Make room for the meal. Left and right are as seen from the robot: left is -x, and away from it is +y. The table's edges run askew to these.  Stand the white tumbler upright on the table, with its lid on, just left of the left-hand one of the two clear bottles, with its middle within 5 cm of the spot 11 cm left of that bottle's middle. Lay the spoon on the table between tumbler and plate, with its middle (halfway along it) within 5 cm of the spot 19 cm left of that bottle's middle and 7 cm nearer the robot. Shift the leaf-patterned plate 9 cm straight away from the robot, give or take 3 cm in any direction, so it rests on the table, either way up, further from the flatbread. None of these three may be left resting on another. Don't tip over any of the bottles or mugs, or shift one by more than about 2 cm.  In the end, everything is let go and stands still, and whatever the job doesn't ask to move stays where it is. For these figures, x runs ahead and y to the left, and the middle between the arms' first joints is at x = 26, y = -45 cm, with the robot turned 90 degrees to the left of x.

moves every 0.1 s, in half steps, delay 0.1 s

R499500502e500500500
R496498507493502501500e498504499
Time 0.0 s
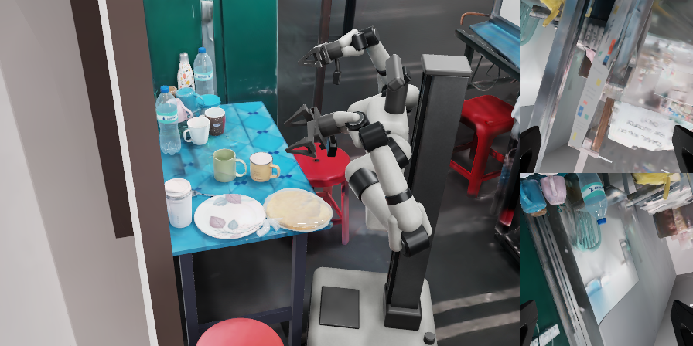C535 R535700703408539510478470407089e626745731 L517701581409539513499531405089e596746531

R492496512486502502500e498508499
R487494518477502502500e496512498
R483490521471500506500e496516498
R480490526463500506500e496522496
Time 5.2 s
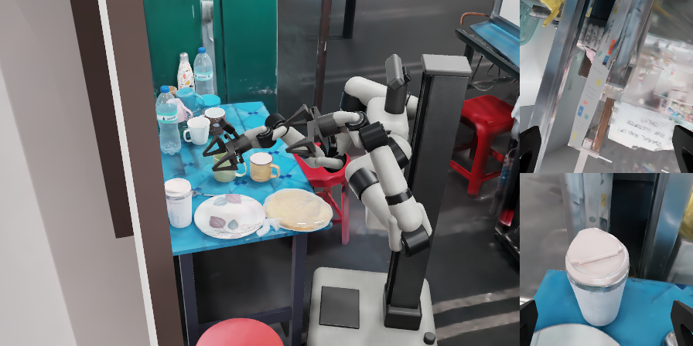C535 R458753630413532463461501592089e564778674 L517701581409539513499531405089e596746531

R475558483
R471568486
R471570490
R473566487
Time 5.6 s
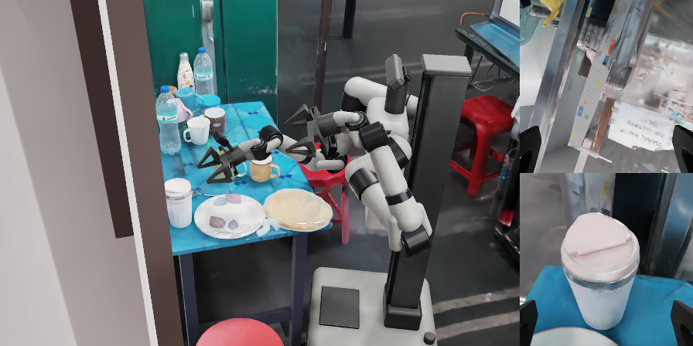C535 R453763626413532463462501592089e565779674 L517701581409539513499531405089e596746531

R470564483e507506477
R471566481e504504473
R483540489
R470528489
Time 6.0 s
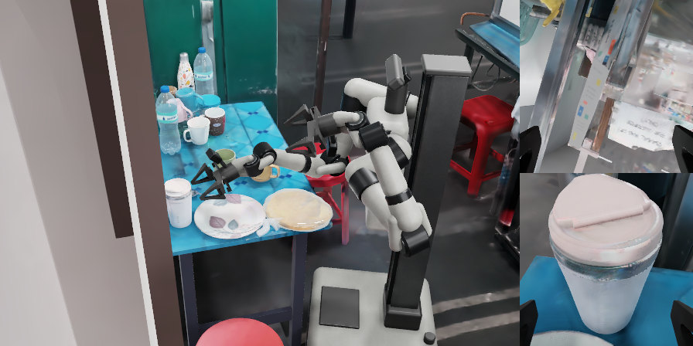C535 R448775623413532463461501592089e565780671 L517701581409539513499531405089e596746531

R448524483
R457518488
R461500488
R450494484
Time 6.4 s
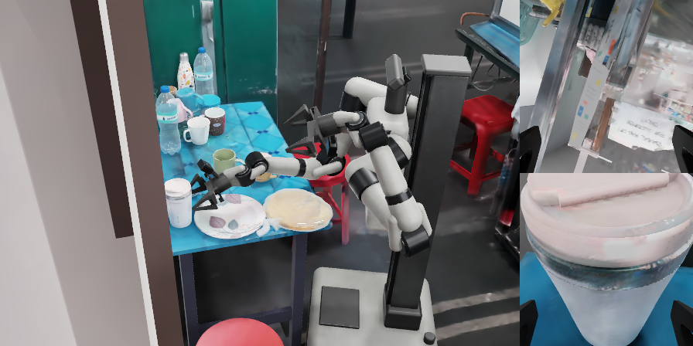C535 R441783619413534463461502592089e561776667 L517701581409539513499531405089e596746531

R455494487
R469488491
R483488498501498503494
R494494504502498501494
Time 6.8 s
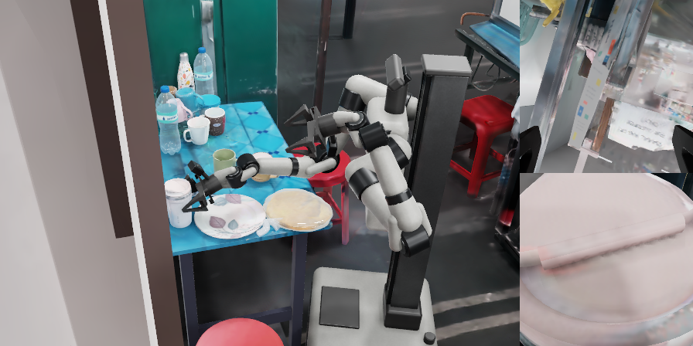C535 R434782616413533463461502592088e556771664 L517701581409539513499531405089e596746531

R497496505502500501488
R497498505501500503488
R497498505501500503488
R496500507502500501494
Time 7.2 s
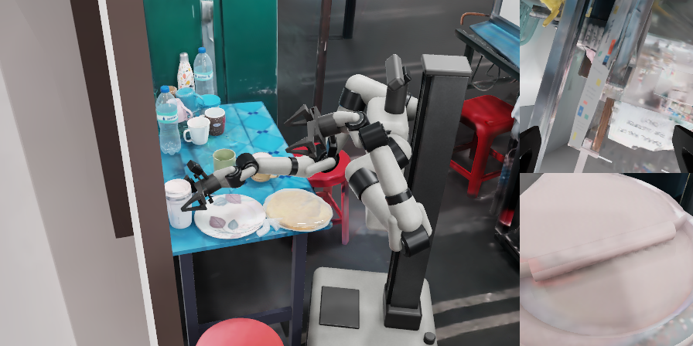C535 R434781615413533462461501592083e555771663 L517701581409539513499531405089e596746531

R497500505502500501494
R493476505502502501494
R489454504500502500504
R490432502
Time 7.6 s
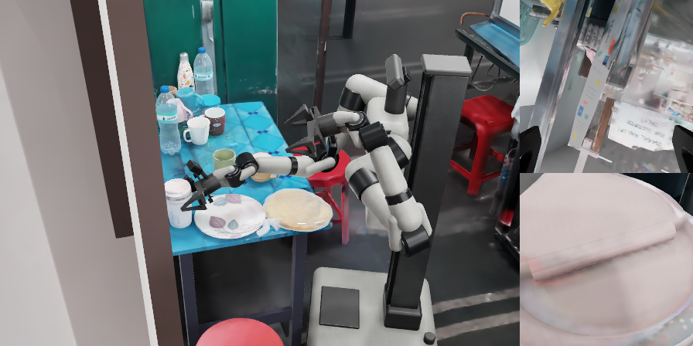C535 R434781616414534463461501592083e555770664 L517701581409539513499531405089e596746531

R493410496497500505500
R494426490496498507500
R495456491496498507500
R500486496
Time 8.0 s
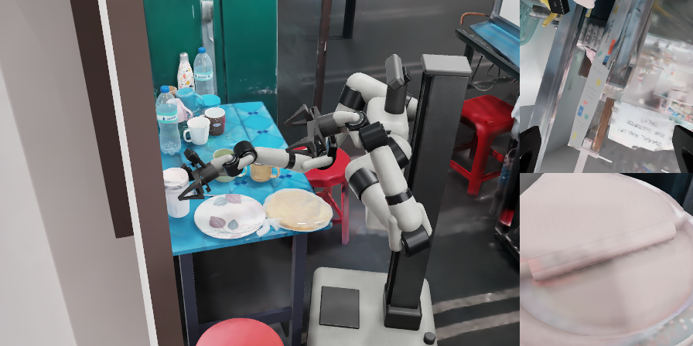C535 R432771617413534464461499592083e553767663 L517701581409539513499531405089e596746531

R500490496
R500490496
R500488496
R500490496
